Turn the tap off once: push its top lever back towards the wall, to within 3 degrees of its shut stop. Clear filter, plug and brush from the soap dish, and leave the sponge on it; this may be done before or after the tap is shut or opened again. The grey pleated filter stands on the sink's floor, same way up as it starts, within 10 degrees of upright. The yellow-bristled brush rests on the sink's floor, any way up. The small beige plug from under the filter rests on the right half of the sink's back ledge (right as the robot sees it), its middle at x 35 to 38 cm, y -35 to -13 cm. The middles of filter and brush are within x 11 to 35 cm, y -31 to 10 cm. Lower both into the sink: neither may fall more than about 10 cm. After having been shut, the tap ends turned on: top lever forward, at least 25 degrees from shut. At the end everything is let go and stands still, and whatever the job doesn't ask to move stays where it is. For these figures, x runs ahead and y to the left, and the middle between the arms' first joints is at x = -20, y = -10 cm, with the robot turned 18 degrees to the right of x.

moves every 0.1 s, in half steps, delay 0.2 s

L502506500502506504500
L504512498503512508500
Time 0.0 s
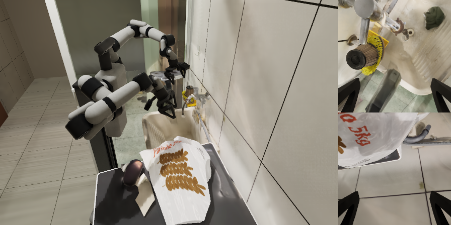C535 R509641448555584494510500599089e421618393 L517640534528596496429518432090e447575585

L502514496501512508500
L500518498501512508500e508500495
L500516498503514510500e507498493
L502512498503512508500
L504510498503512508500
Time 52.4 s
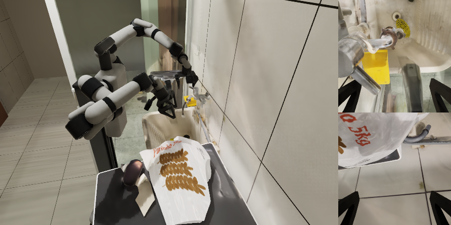C535 R509641448555584494510500599089e421618393 L527650532500600500401500484086e454569569

L457446511494486499500
L484482506496494500500
L492504503
L492504501
L492504501
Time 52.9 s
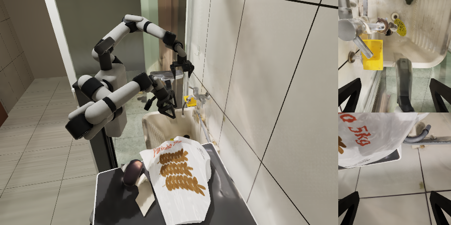C535 R509641448555584494510500599089e421618393 L521636534503600497403502477086e444565571

L492504501
L494502503
L496502502
hold
hold
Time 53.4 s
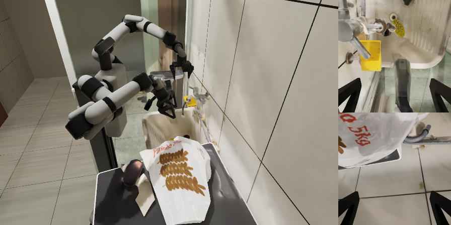C535 R509641448555584494510500599089e421618393 L520637533502600497403501477086e444565571

hold
hold
hold
hold
hold
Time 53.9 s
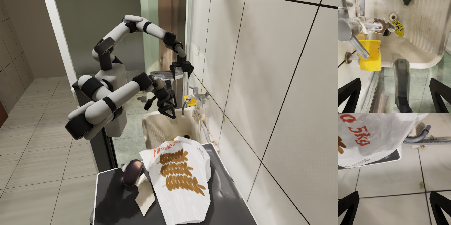C535 R509641448555584494510500599089e421618393 L520637534501600496403500476086e444565571

hold
hold
hold
hold
hold
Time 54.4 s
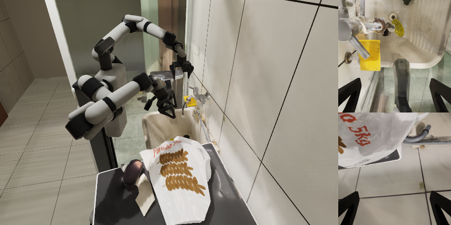C535 R509641448555584494510500599089e421618393 L520637534501600496403500476086e444565571

hold
hold
hold
hold
hold
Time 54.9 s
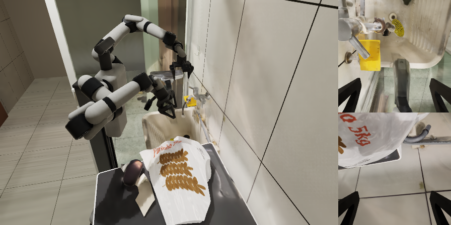C535 R509641448555584494510500599089e421618393 L520637534501600496403500476086e444565571

done
